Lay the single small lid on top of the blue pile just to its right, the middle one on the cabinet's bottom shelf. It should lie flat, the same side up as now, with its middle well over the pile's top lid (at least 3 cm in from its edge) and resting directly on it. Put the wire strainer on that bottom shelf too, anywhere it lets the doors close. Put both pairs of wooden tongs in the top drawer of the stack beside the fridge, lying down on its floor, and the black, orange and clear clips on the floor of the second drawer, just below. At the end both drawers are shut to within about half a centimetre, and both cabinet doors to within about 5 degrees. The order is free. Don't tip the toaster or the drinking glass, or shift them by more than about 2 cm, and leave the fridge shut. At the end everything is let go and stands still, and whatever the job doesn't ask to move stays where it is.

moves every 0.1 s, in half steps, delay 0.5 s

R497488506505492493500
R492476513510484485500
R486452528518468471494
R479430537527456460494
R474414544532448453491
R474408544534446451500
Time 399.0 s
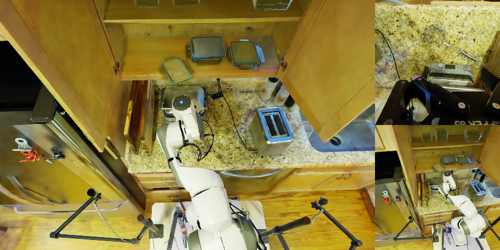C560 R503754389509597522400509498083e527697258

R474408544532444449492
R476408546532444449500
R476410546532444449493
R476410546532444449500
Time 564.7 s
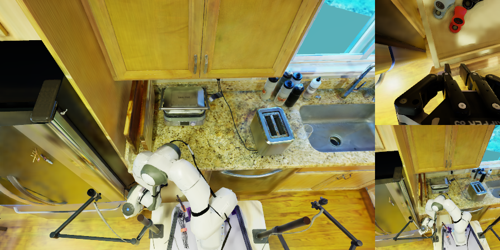C560 R428900327506596526597500475016e473738339

R488578502492496501500
R485574526496498503500
R482564547503500504500
R482548573509504507506
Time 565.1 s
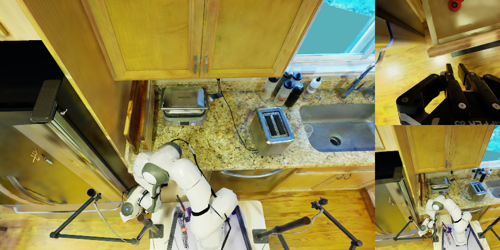C560 R427898318505599516597499475012e474737340

R480534591513508508506
R483524611517512508508
R483520631521514507500
R483518644527508506506
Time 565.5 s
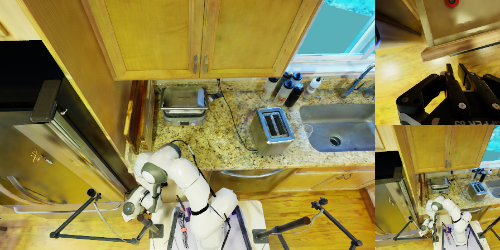C560 R429907320507599515597497474012e473743342

R481516648533504504500
R479516644545488502500
R474514639554476499500
R467514632564462496500
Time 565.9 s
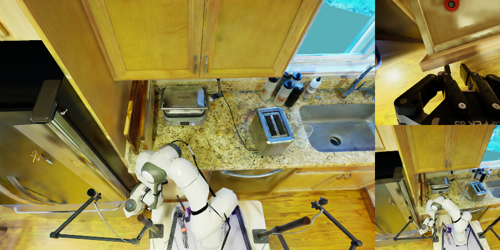C560 R429909328506598518595500470021e472746343

R462514624570456493500
R455514617570454493500
R455514613566456495500
R459514602548466498500
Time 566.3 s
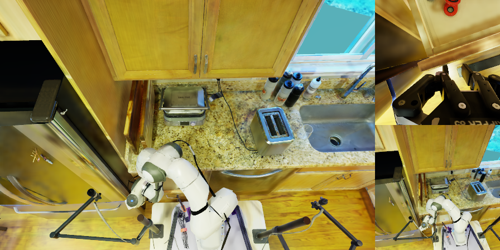C560 R429910345505595531595505470025e472746343

R468516593534478499500
R475514586520488501500
R481512581512492500500
R482512565510494501500
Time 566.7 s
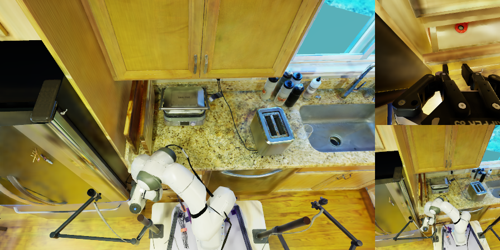C560 R427910360499581559599507492025e466749336

R484512547506496501500
R486516532
R486516530
R486516530
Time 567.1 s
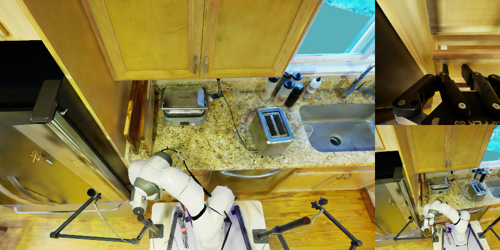C560 R425911370493571570600506504025e463753333

R486516530
R486516530
R486516530
R490512513498496500515
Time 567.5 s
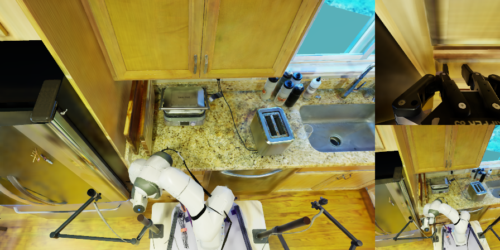C560 R424910373493570571600506504025e463753333

R492510499492496501515
R496508482488496500527
R500506468482496500518
R504502457480496501529
R508496451478496501523
R509494448478494501530
R509492448478494501522
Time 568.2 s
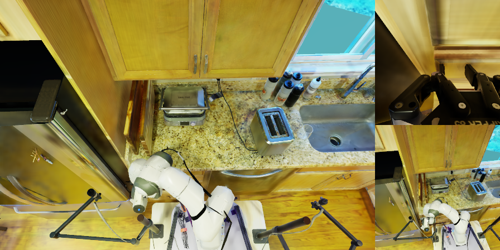C560 R424910373493570571600506504038e463753333

R507494465484496500513
R503496479488496500505
R501498492492496501500
R499500496494496501500
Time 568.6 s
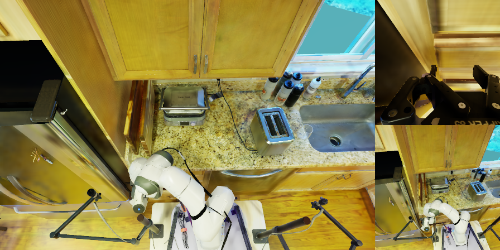C560 R424911366492577564600507504070e464751334

hold
R497502496
hold
hold
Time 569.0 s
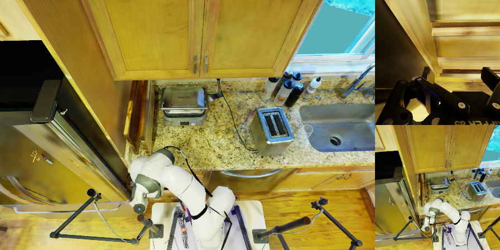C560 R425910362491580559600508504084e465748335

hold
hold
hold
hold
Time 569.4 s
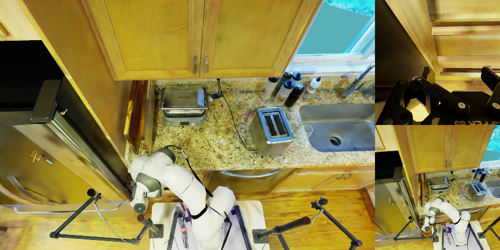C560 R425910362491581558600508505084e466748336

hold
hold
hold
hold
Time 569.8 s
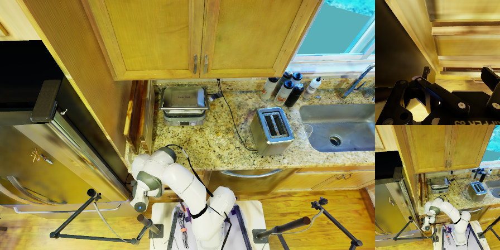C560 R425910362490581557600508505084e467748337

hold
hold
hold
hold
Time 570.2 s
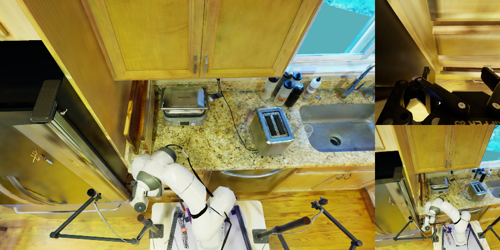C560 R425910361490581557599508506084e467748337

hold
hold
hold
hold
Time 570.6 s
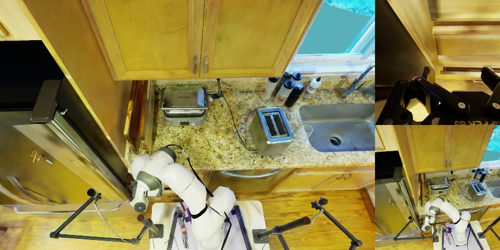C560 R425910361490581557599508506084e467748337

hold
hold
hold
hold
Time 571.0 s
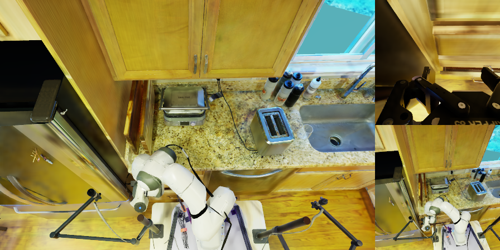C560 R425910361490581557599508506084e467748337

done
